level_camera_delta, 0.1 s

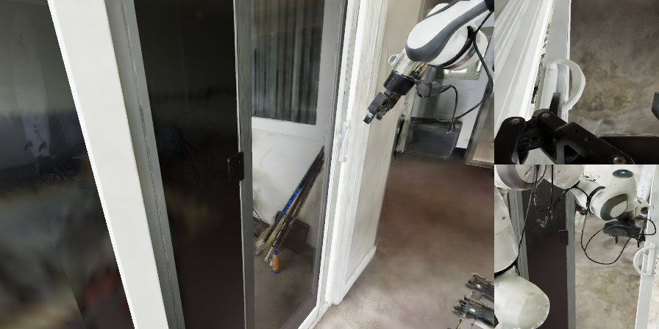R 423 156 816, -29 90 33, -75 0 -66, 85. Camera 539, -1 35 94, 100 2 0

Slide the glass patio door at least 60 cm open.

R493507519504506504500
